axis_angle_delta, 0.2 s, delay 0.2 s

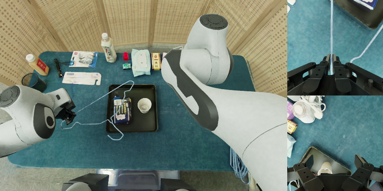R 538 -196 261, 0 0 -100, -77 -64 0, 85. L 375 307 150, 9 -11 -99, -78 -62 0, 5. Camera 217 -39 882, 35 1 -94, 6 -100 1

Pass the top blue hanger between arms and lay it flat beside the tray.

right position: -0.1 -0.3 0.2; rotation: 0.13 0.98 0.12 0.3; gripper: 8.5
left position: 0.9 12.0 -0.8; rotation: -0.09 0.18 -0.98 2.3; gripper: 0.0
